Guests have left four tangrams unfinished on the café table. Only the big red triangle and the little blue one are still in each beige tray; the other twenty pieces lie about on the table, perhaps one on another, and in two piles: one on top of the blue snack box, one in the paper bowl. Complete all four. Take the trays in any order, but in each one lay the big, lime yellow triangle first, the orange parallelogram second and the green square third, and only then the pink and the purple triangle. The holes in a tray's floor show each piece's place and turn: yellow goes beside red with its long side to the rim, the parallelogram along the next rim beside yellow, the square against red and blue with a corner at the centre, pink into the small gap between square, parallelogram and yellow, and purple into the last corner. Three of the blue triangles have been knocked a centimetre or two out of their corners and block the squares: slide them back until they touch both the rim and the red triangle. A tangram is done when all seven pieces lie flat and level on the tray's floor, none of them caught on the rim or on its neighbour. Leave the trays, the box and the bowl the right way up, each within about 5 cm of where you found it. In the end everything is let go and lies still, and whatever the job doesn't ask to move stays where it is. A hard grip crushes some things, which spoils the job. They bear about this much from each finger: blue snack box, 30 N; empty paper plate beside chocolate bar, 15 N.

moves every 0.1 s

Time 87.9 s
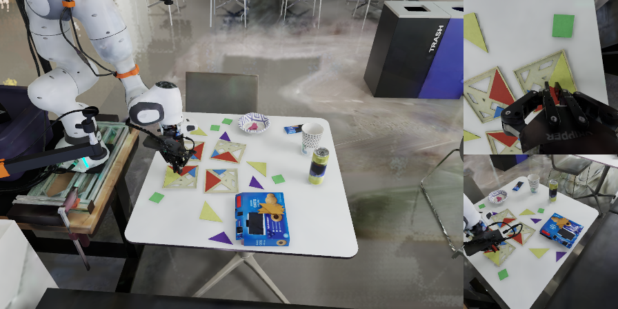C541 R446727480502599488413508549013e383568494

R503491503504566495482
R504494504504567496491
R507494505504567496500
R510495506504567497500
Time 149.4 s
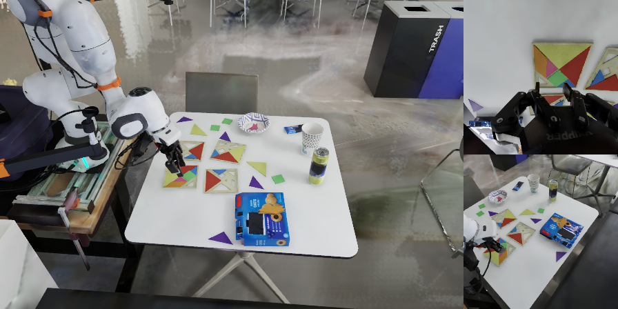C541 R451722474527596498504501600053e379569483

R582473454503506507500e484520436
R599473450505507507500e497529429
R609474450507507505500e510538425
R605482456509507504500
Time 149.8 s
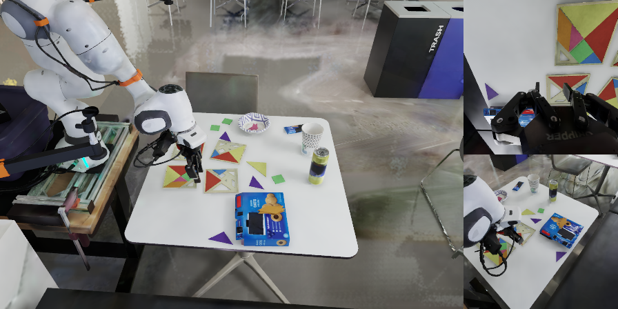C541 R472715459518598493510505599053e378573473

R593494462509507504500
R584503466509507505500
R581507465508507506500
R581507463507507507500
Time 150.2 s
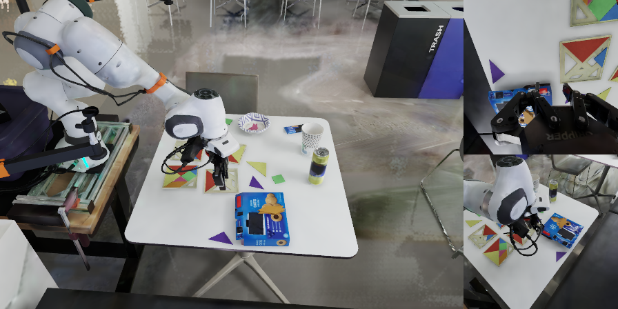C541 R493713448512599496516502599053e387585459

R581507461506507507500
R581507460505507507500e561565483
R581507459505508507500e564571492
R573508462505507506500
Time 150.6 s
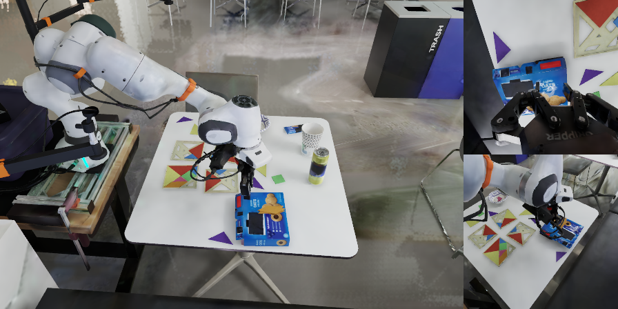C541 R514713437505600496521503598053e402599455

R566508466504506506500
R551510472504505504500
R538511477504505503500
R524511484504504502500
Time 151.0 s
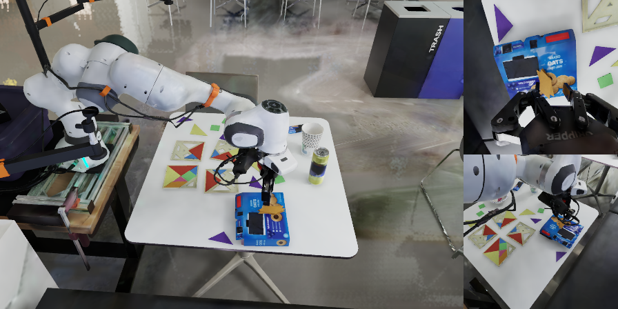C541 R527713431501600496524503597053e413612457

R513509488504502502500
R507507491504502501500
R504505492503502501500
R502504493503502501500
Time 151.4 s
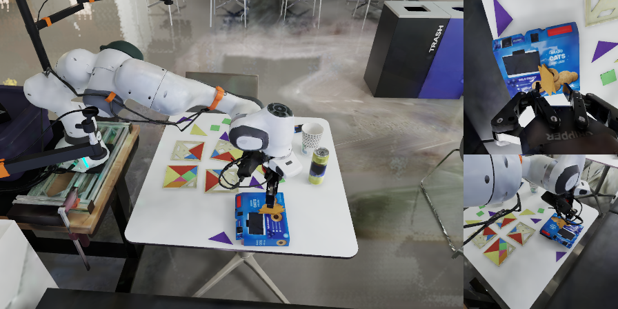C541 R530714430501600498524502597053e416616457

R501504494503502501500
R502504494502502500500
R503503495
R502501497
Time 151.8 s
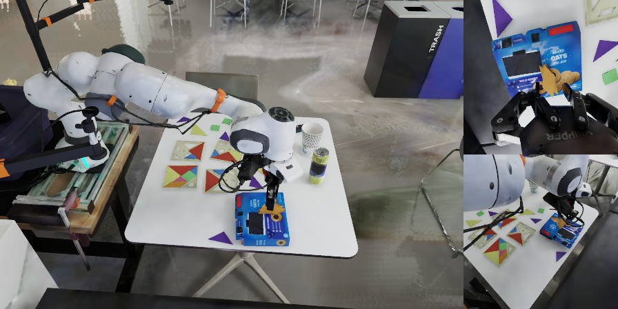C541 R530716429500600500526500597053e417618457

R501499499
R500498500
R500498500
R499498500
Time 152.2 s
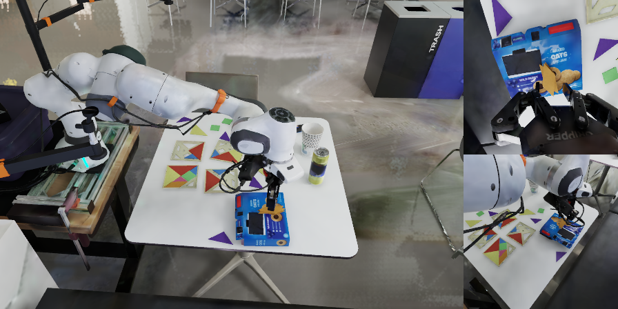C541 R530716429500600500526500597053e417619457

R498499500
R498499500
R498499500
R498499500
R498499500
R498499500
R498502500
R498506500
R498509500
R498512501
R499514501
R501516502
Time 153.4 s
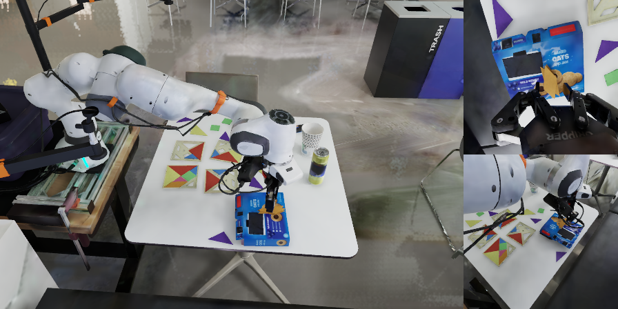C541 R529717428499600500526500597053e417620457

R502516501
R504516501
R505514501
R506511500
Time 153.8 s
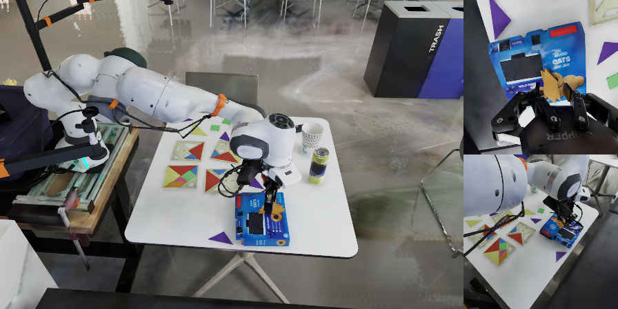C541 R528720429498600500526500597053e417621457

R506509500
R506507499
R506506499
R506506499
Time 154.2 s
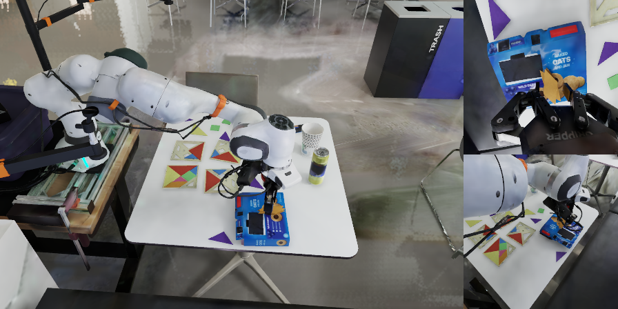C541 R528721429498600500526500597053e418621457

R506506499
R505505499
R503504499
R501502499
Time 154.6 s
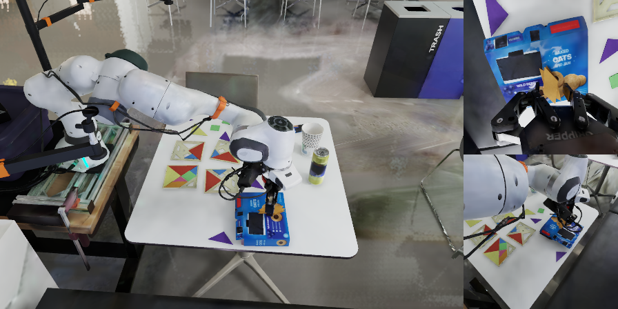C541 R530722429500600500526500597053e418622456

hold
hold
hold
hold
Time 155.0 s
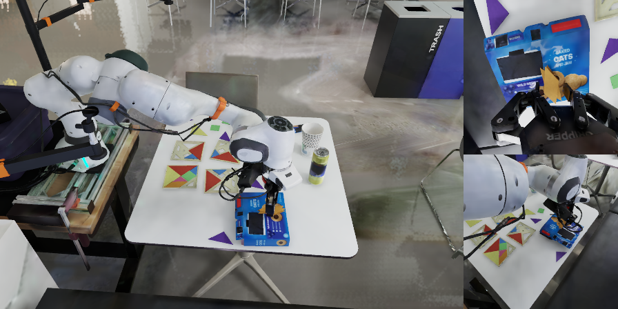C541 R530723429500600500525500597053e418622456

R500499501500500501473
R500499501501500501473
R500499501501500501476
R499499500501500501485
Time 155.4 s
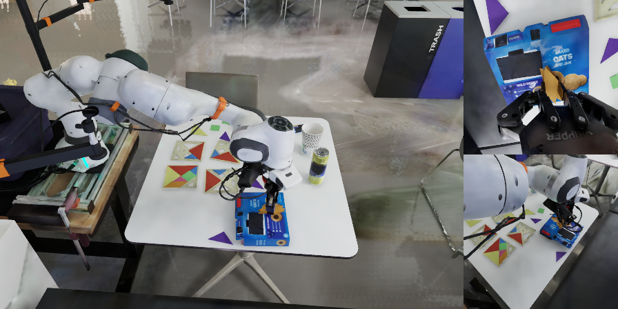C541 R530723429500600499525500597030e418622457

R499499500501500501494
hold
hold
hold
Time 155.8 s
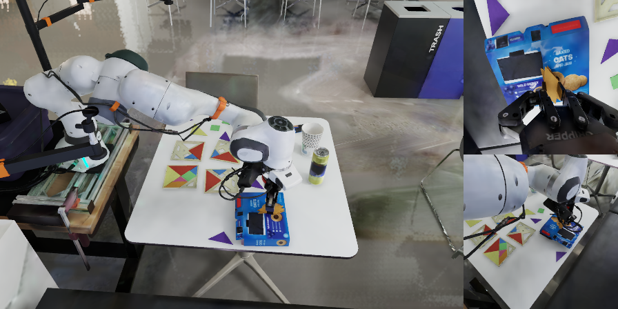C541 R529723429500600499525501597028e418622457

hold
R502500501
R502500502
R502501502
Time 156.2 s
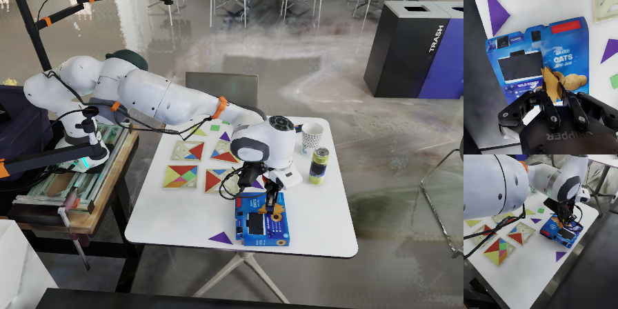C541 R530722429499600500526501597028e418622457

R501495504
R500489507
R494485524501500501500
R486482540501501503500
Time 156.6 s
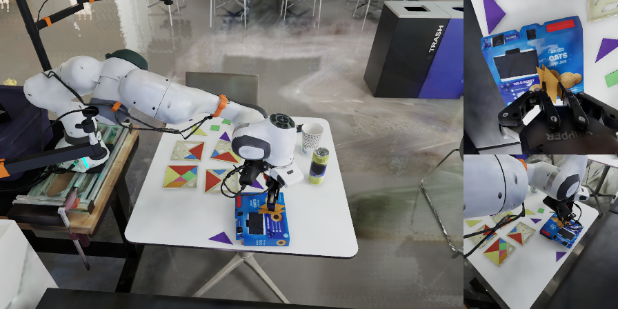C541 R531721432500600501525499597028e418621457

R476483559500501505500
R467484572500502506500
R460487578499502507500
R456490578499502508500
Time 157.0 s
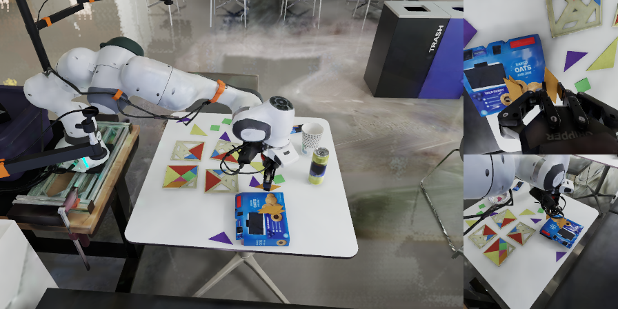C541 R527717454495600504525497597028e417614460

R454493577498502507500
R454496575498502507500e487453526
R455497574498502506500e488456528
R457497573498503505500
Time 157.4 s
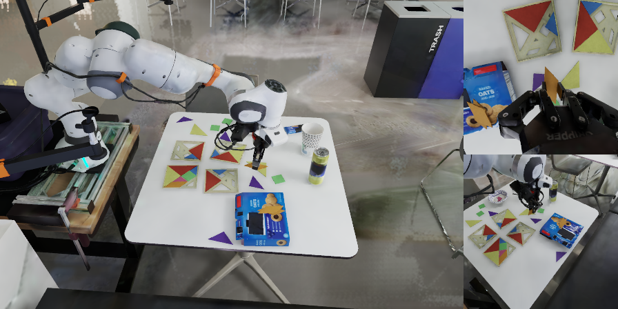C541 R519717479487599507526497597028e416605466

R458497570497503505500
R458497568497503505500
R460500569498503504500
R461502570498503504500
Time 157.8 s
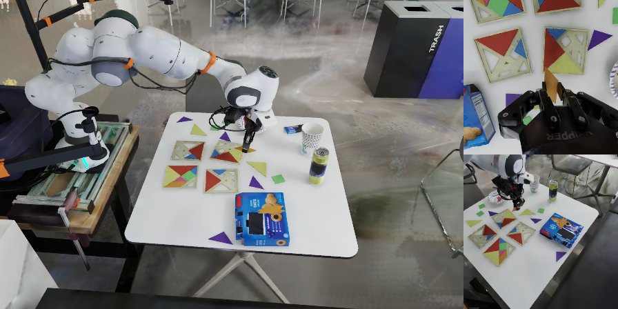C541 R510717503481598507526498596028e417600474

R461509568498503504500
R461515567498503504500
R468526552499503503500e504493523
R474535538499503501500e507500518
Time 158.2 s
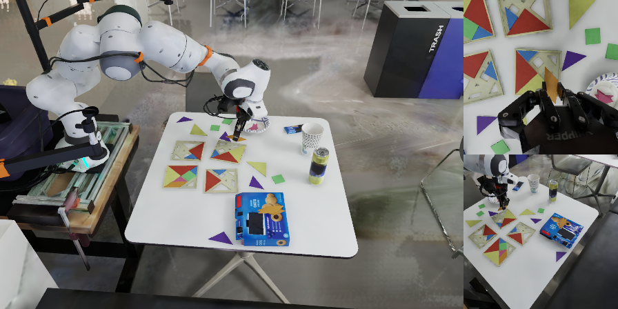C541 R501721525475597507527500596028e419600480

R483534517499503500500
R489531503499503499500
R493520495
R495512493499501498500
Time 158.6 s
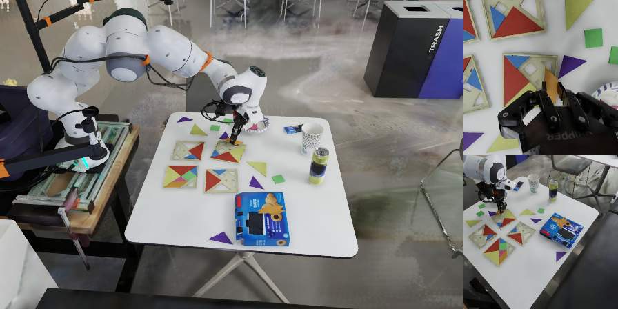C541 R499729529474596508528500596028e422602482

R496506494
R496503495
R496502495
R496502495
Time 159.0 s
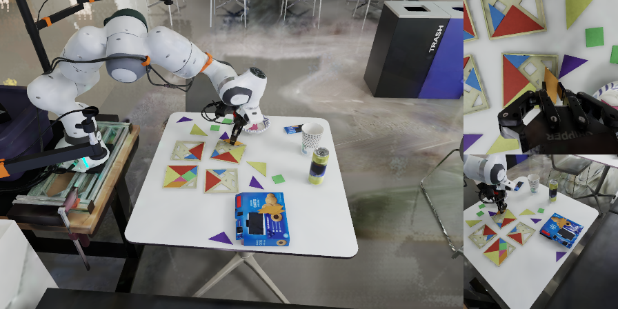C541 R499730529475596508528499596028e422603482

R496502495
R495501494
R496499495
R497497496
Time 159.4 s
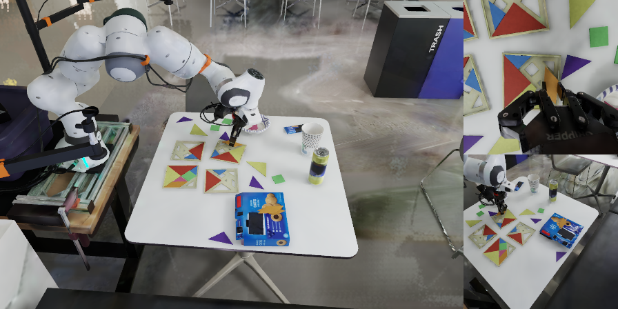C541 R498731528476597507527500596028e422602482

R498496498
R499497499
hold
hold
